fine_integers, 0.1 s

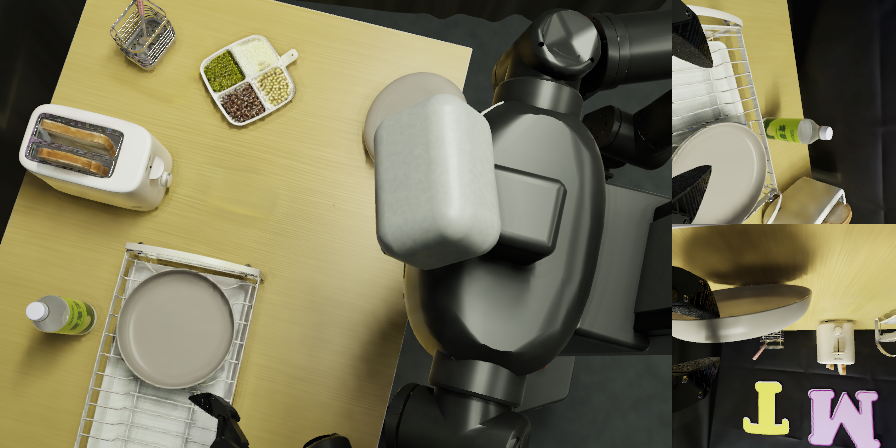R 47 -284 123, 100 0 -10, 10 -1 100, 38. L 377 340 232, 78 -21 -58, -25 -97 1, 92. Camera 157 181 1353, 5 -18 -98, -97 -25 0
4664,-28397,12279,12863,12743,11656,3761,37676,34019,23173,26679,-3407,13683,9240

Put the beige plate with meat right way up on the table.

5124,-28413,13141,12859,12848,11549,2766,37676,34019,23173,26679,-3407,13683,9240
